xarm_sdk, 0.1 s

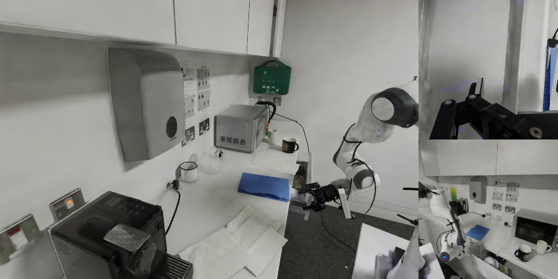R 413 -104 -26, 71 60 -38, 32 21 92, 88. Camera 223 785 601, 61 -71 -36, -76 -65 -1
arm.set_servo_cartesian([413.3, -103.8, -26.2, 112.5, -2.7, 129.0])
arm.set_gripper_position(850)

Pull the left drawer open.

arm.set_servo_cartesian([422.9, -125.6, -88.6, 107.3, -5.9, 124.3])
